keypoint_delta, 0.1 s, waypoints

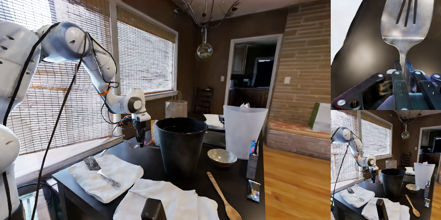R -140 410 850, 7 100 -1, 14 1 99, 11. Camera 510, 0 21 98, 100 -1 0

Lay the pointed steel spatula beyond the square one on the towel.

R473497473499500509501500487
